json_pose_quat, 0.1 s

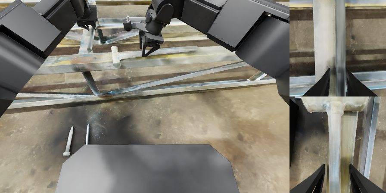R 632 17 408, -6 33 -94, 98 20 1, 44. L 794 259 398, 37 3 -93, 9 -100 1, 27. Base. Camera 218 23 764, 50 -2 -87, -1 -100 2
{"right": {"position": [0.632, 0.017, 0.408], "rotation": [0.128, -0.621, -0.765, -0.113], "gripper": 0.044}, "left": {"position": [0.794, 0.259, 0.398], "rotation": [0.006, -0.981, -0.047, -0.191], "gripper": 0.027}, "base": [0.000, 0.000, 0.000]}

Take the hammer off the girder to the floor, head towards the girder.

{"right": {"position": [0.631, 0.017, 0.405], "rotation": [0.129, -0.621, -0.765, -0.111], "gripper": 0.043}, "left": {"position": [0.794, 0.267, 0.396], "rotation": [0.010, -0.980, -0.055, -0.189], "gripper": 0.026}}
